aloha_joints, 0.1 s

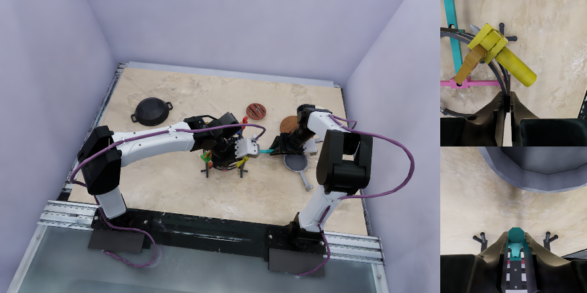R joints 0 108 70 -54 -15 83, 320 -225 47, -4 25 -97, -99 -12 1, 17. L joints -56 103 80 -40 14 26, 219 -45 114, 6 -50 -87, -99 -11 0, 8. Camera -118 -37 864, 47 3 -88, 10 -99 2
[-0.974, 1.798, 1.399, -0.701, 0.238, 0.450, 0.09, 0.004, 1.878, 1.222, -0.943, -0.260, 1.446, 0.19]

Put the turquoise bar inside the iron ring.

[-0.974, 1.798, 1.399, -0.701, 0.238, 0.450, 0.00, 0.067, 1.863, 1.202, -0.915, -0.259, 1.521, 0.03]
